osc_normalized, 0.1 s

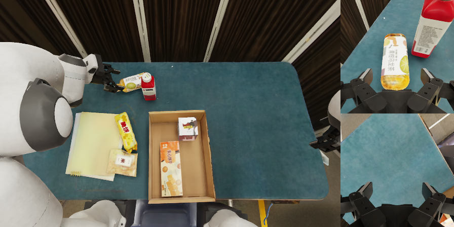R 333 -459 320, 0 0 -100, -85 53 0, 85. L 605 262 93, 28 -65 -71, -92 -40 1, 85. Camera 154 -7 870, 36 2 -93, 7 -100 1

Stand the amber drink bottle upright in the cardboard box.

[-0.008, 0.005, 0.007, -0.001, -0.008, 0.003, -1.00, 0.009, -0.009, -0.051, 0.004, 0.000, 0.000, -1.00]
